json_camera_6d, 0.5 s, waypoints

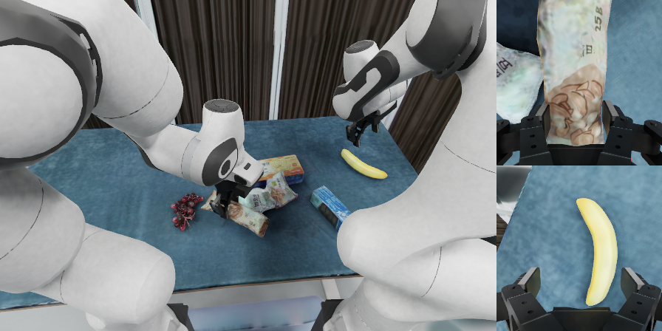R 393 -96 958, 34 63 70, -78 60 -16, 75. L -52 116 802, 0 72 70, -50 60 -62, 46. Camera 749, 0 -71 -70
{"right": {"position": [0.393, -0.096, 0.958], "rotation": [0.521, 0.494, -0.696, -0.782, 0.603, -0.158], "gripper": 0.075}, "left": {"position": [-0.052, 0.116, 0.802], "rotation": [0.864, 0.348, -0.363, -0.503, 0.602, -0.620], "gripper": 0.046}}

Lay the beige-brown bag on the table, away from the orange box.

{"right": {"position": [0.222, -0.050, 0.930], "rotation": [0.913, 0.123, -0.389, -0.325, 0.797, -0.510], "gripper": 0.075}, "left": {"position": [-0.173, 0.099, 0.816], "rotation": [0.943, 0.231, -0.241, -0.334, 0.659, -0.674], "gripper": 0.046}}
